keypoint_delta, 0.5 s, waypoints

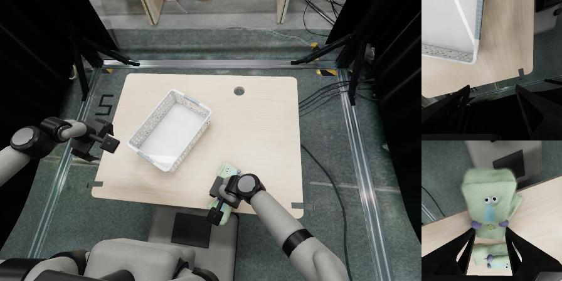R -19 787 98, -4 100 -7, -89 0 45, 56. L -434 645 256, 0 100 0, -39 0 -92, 89. Base. Camera 801, -9 92 37, 100 10 0

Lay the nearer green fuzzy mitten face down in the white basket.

R500498500462500519538500480 L500500500502500504499500495 B500500500
